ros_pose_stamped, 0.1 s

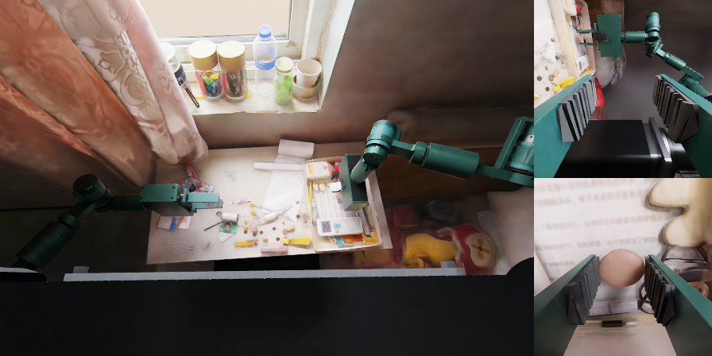R 319 -256 31, 0 -1 -100, 100 -1 0, 38. L 252 132 209, 0 -100 0, 0 0 100, 50. Base. Head 0 68. Camera 60 -2 855, 37 0 -93, -1 -100 0
right_pose: {position: {x: 0.3191, y: -0.2561, z: 0.0310}, orientation: {x: 0.711, y: 0.704, z: -0.002, w: 0.003}}
right_gripper: {position: 0.0377}
left_pose: {position: {x: 0.2517, y: 0.1324, z: 0.2095}, orientation: {x: 0.707, y: 0.001, z: 0.002, w: 0.707}}
left_gripper: {position: 0.0495}
base: {forward: 0.0000, left: 0.0000, turn_left: 0.000}
head: {pan: 0.000, tilt: 1.187}

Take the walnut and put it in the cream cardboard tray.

right_pose: {position: {x: 0.3172, y: -0.2528, z: 0.0264}, orientation: {x: 0.710, y: 0.704, z: 0.000, w: -0.002}}
right_gripper: {position: 0.0498}
left_pose: {position: {x: 0.2520, y: 0.1326, z: 0.2094}, orientation: {x: 0.707, y: 0.001, z: 0.002, w: 0.707}}
left_gripper: {position: 0.0502}
head: {pan: 0.000, tilt: 1.186}
